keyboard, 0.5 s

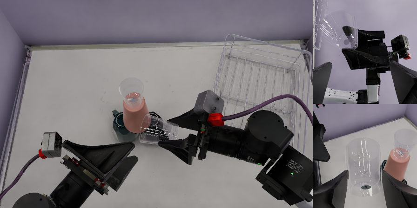R 22 559 208, -94 11 32, 33 7 94, 51. L -60 533 155, 59 1 81, 0 -100 1, 87. Camera 929, -1 90 44, 100 1 0

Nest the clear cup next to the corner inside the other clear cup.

R> a1 r1 x41 L> w1
